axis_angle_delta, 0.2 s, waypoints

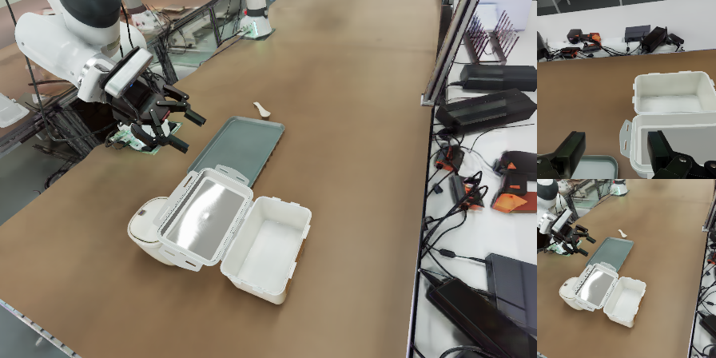R 458 -195 272, 75 13 -64, 7 -99 -12, 64. Camera 843 -535 645, -34 56 -76, 91 41 -11

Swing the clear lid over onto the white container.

position: -4.5 -2.3 -3.1; rotation: -0.56 0.06 -0.83 6.0
